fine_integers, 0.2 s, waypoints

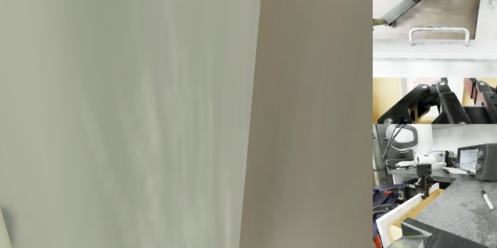R 356 -5 -55, -1 0 -100, 57 82 -1, 30. Camera -134 547 546, 64 -60 -47, -68 -73 0
35601,-488,-5477,-9270,-29929,87,2984

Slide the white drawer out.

34499,377,-5529,-9289,-29929,125,3047
